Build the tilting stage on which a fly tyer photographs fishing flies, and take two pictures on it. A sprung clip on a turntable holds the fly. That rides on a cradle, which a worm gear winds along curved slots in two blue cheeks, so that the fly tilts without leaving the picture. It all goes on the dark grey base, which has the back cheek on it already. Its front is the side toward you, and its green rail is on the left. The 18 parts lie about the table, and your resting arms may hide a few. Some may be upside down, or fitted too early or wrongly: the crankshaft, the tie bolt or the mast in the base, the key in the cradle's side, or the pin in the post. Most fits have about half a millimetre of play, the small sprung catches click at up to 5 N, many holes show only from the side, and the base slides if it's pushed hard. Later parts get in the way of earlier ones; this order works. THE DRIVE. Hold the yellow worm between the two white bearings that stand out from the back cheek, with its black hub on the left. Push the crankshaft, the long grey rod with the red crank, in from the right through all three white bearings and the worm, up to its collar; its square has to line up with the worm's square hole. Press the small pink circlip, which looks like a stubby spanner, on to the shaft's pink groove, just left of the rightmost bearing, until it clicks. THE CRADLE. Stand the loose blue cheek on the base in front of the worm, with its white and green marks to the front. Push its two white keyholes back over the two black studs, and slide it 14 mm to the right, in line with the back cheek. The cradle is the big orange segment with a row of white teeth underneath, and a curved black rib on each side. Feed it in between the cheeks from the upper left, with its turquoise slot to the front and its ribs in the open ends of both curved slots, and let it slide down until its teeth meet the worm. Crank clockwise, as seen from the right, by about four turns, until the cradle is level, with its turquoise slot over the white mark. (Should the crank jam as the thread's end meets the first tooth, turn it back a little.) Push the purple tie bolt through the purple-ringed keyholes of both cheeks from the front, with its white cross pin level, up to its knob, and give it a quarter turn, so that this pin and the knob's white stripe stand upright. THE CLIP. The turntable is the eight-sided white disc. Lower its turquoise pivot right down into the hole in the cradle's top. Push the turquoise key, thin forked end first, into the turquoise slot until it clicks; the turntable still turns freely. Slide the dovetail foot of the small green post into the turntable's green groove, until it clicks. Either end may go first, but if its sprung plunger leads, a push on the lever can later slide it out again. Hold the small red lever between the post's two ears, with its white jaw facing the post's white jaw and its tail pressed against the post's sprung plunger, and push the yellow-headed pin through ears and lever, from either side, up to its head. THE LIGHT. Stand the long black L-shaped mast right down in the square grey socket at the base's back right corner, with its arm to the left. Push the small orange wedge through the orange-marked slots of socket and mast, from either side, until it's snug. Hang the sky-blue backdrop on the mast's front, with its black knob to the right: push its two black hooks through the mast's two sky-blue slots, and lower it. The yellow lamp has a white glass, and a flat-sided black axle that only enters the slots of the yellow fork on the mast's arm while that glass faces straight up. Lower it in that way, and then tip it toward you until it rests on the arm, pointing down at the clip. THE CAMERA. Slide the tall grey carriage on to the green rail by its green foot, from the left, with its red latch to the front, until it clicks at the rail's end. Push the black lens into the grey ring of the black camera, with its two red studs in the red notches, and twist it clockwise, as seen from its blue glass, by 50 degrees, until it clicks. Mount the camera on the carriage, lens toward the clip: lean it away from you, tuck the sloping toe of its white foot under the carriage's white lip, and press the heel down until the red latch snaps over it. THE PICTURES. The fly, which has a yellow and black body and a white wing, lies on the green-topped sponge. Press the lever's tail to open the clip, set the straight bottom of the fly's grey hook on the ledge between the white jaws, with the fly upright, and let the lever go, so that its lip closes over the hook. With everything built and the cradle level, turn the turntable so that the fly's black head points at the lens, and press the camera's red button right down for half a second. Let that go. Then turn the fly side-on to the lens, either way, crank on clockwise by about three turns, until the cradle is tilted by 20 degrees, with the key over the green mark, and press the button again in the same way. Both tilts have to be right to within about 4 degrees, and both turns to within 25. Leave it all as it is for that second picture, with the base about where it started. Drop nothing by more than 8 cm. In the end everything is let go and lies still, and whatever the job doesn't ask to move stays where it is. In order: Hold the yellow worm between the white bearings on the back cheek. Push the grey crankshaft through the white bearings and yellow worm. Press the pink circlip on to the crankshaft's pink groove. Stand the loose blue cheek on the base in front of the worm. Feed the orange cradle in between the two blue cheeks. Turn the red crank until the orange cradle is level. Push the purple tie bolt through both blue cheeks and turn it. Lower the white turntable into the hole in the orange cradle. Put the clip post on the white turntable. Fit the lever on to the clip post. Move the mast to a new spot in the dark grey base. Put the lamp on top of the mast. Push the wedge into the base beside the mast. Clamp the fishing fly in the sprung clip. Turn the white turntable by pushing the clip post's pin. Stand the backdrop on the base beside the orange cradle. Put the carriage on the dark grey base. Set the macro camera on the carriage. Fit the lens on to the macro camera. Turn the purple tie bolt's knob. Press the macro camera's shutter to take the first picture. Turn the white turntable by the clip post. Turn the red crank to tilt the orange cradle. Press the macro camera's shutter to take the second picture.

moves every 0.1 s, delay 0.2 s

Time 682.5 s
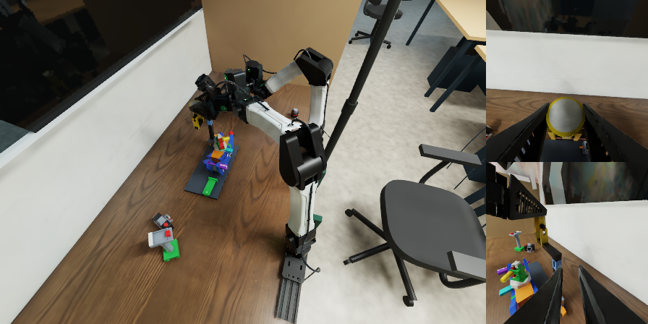C551 R473632440414502448448491585023 L457614407407525526526496596045

L498497498504501499490
L499497498
L499497498
L499497498
L499497497
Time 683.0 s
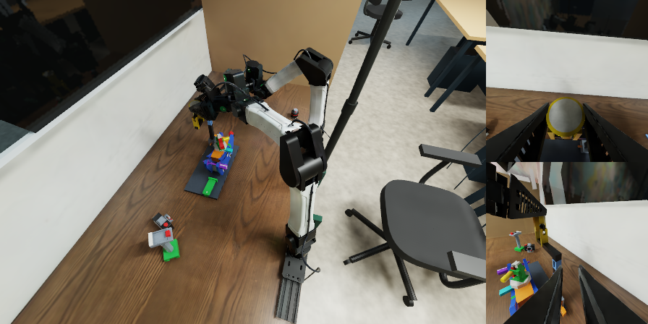C551 R473632440414502448448491585023 L457614407408526528527493596045

L499496497
L499497498
L499496498
L499497498
L499497498
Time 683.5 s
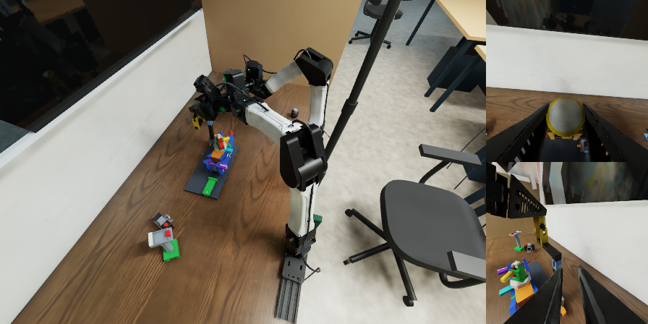C551 R473632440414502448448491585023 L456614407408526529528493596045

L499497499
L499497499
L499497499
L499497499
L499497499
L499497499
L499497499
L500497499
L500496500
L500495500
L500496500500499501490
L500497500
L501498500499499501490
L501499500
L501500500498499501490
L501500500497499502490
L501500501496499502490
L501501501496499502490
L501501501496498503490
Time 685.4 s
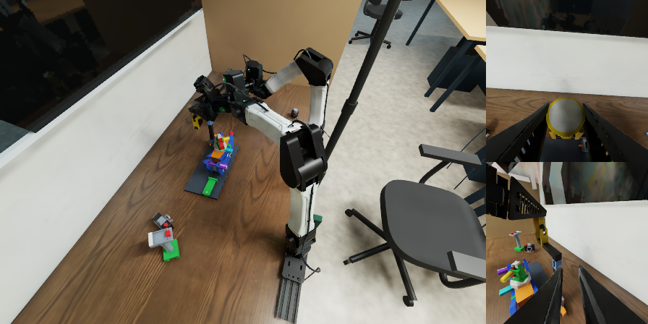C551 R473632440414502448448491585023 L456615406408526529529495596045

L500501501495498503490
L500503501495498503490
L500503500496497503490
L500505500497497502490
L500508500497497501490
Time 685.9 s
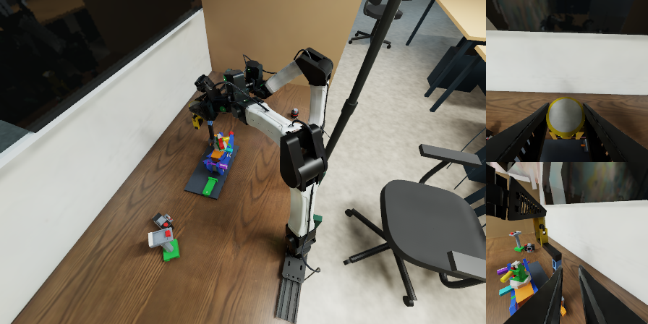C551 R473632440414502448448491585023 L457614407408525529530499596045

L500511501497498501490
L500512501497498501490
L501513503
L501515503
L501516503
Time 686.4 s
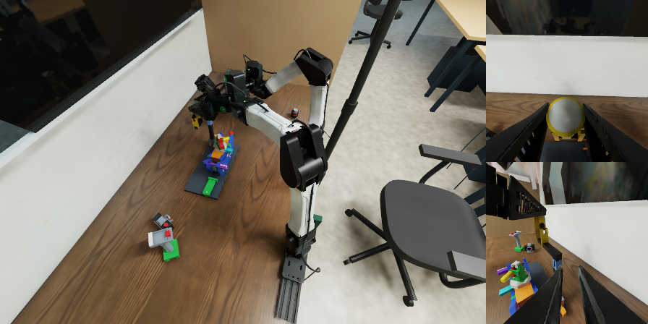C551 R473632440414502448448491585023 L456614406407523527528500596045

L502517503497499499490
L502517503497499498490
L502517503497500498490
L502517503497500498490
L502517503497500498490
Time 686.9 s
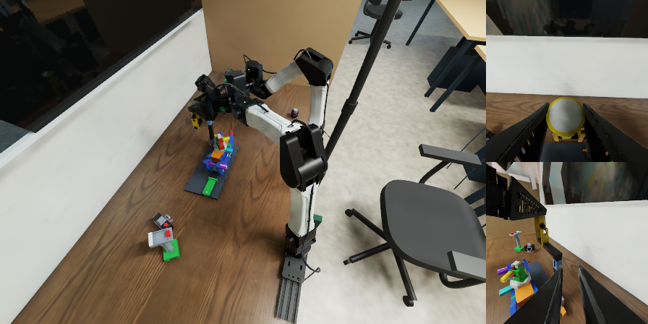C551 R473632440414502448448491585023 L456614406406522527527499596045

L502517503497500498490
L502517503497500498490
L501517503497500498490
L501516502497500498490
L500516502496500497490
L500515502496500497490
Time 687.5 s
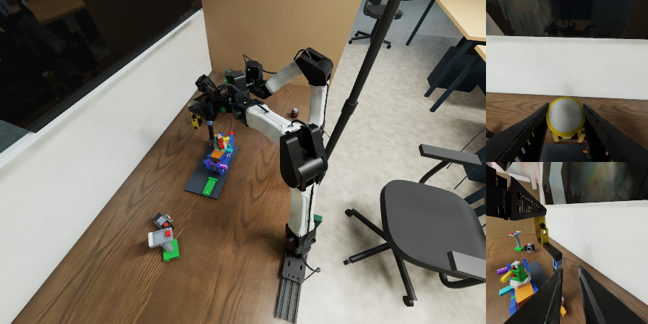C551 R473632440414502448448491585023 L456614406406521526526499596045

L500514502497500498490
L500514502497500498490
L499514502497500498490
L499514502497500498490
L499514502497500498490
L499514502497500498490
L499514502497500498490
L499514502497500498490
L499514502497500498490
L499514502497500498490
L500510502496500498490
L500506502496500498490
L499502502495500498490
L499499502495500499490
L499498504495500500490
L499498505495500501490
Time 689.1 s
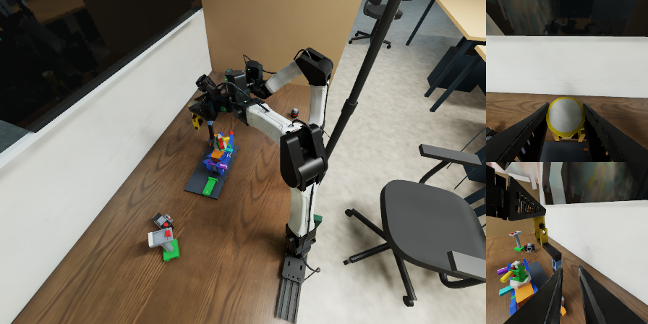C551 R473632440414502448448491585023 L457614406406523526527501596045

L499497504494500502490
L499497505494500502490
L498497504495500502490
L498496504497500502490
L498496504
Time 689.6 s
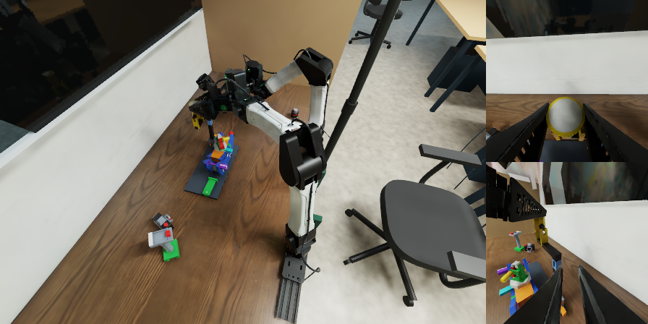C551 R473632440414502448448491585023 L457614407406524524527507596045

L498496504
L498496504
L498496504
L498496504
L499496504
